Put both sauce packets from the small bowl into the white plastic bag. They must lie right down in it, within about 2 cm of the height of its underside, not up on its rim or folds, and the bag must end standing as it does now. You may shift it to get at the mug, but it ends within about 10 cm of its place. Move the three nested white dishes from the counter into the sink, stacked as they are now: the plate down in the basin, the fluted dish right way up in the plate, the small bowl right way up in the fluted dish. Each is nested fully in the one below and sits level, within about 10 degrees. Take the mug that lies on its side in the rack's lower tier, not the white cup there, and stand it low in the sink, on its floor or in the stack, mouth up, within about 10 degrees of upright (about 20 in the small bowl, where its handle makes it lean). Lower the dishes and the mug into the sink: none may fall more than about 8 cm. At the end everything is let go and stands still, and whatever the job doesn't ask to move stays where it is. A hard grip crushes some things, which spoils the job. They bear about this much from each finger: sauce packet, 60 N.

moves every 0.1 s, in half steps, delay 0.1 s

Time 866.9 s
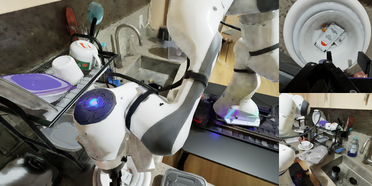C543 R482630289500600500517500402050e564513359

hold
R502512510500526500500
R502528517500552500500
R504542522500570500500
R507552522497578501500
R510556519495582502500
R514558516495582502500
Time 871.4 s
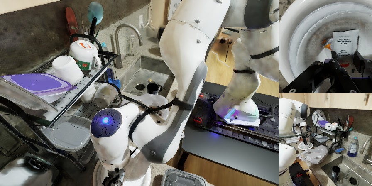C543 R483649294500600499449499414034e562518355

R527352560
R547388599504496500490
R564420628504496500490
R577450646504494500490
R583464652502494501490
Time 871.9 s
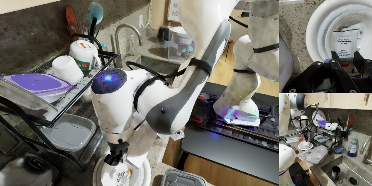C543 R488629306501600500450500413034e574504362

R582468649501494503490
R581468646502494505490
R578466645501494507490
R577464642501494507490
R574466643501494507490
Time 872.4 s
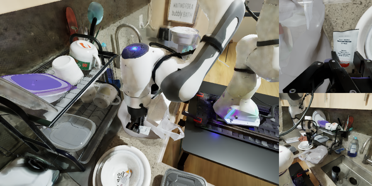C543 R502628334503600499452501412034e589493370

R571468641503494508490
R559500621503494508490
R546528597503494508490
R526560559502494505490
R509580530502496505490
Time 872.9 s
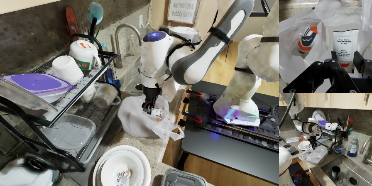C543 R515630358502600500454501411034e601489373

R493592510502496505490
R481602501503496504490
R476602499
R472598497
R469584495
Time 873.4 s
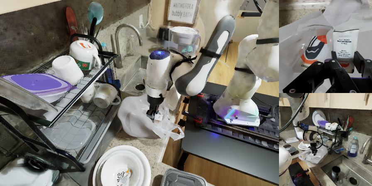C543 R519648361501600500455500410034e590493375

R464572490
R463546489
R461524489
R462508491503498504514
R468504492503498504512
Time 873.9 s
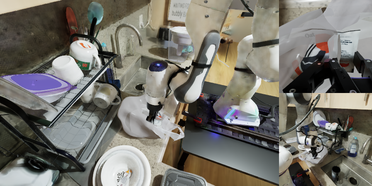C543 R519658361501600499455500411034e580498376

R471504491501498503513
R470504493501500503506
R474502493
R480502494
R490502497
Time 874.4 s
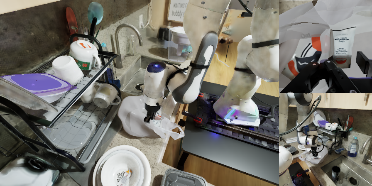C543 R516658360500600500455500410046e578499376

hold
hold
R504502500
R504500500
R504500500
R504500500
R504500500
R504500500
R504500500
R504500500
R504500500
R504500500
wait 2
R504460500
R503418499
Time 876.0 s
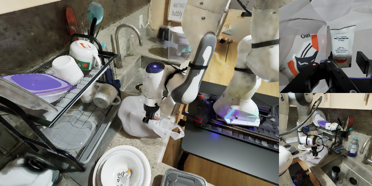C543 R515659360500600500456500410046e578499376

R502380501
R496348507
R495334504502492505500
R498332499502486505500
R487366464502464505500
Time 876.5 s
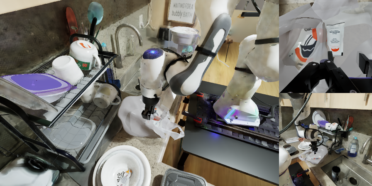C543 R514641358502600500456501410046e591493375

R474400434500444504500
R460442404498428504500
R451474386495420502500
R445492381496414500500
R438504382496412500500
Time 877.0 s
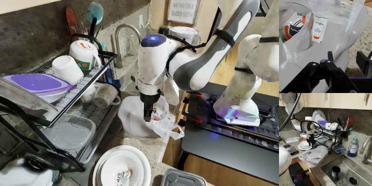C543 R510627344500600502491502400046e599490371

R431508382498410499500
R426508382498410499500
R424508381498410499500
R424506379497410501500
R425506377497410501500
